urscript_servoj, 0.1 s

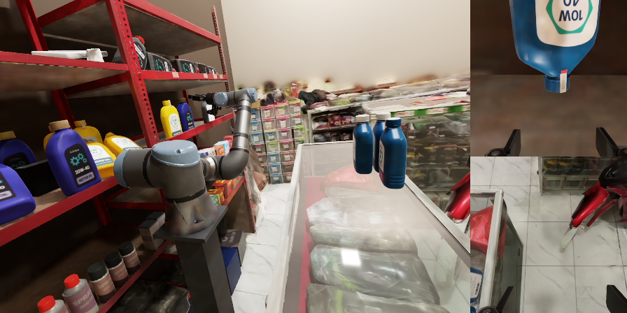R joints -72 -54 -113 -76 81 15, 381 -453 255, 47 -2 -88, 1 -100 2, 88. L joints 88 21 -70 -32 15 81, 778 751 210, 8 96 25, -100 8 1, 75. Camera -464 40 178, 89 36 -27, 32 -93 -16
servoj([-1.2585, -0.9498, -1.9660, -1.3334, 1.4093, 0.2595]) # right
rq_move(0) # right
servoj([1.5280, 0.3645, -1.2277, -0.5552, 0.2610, 1.4170]) # left
rq_move(37) # left

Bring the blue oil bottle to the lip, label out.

servoj([1.5427, 0.3562, -1.2188, -0.5111, 0.2641, 1.3673]) # left
rq_move(36) # left
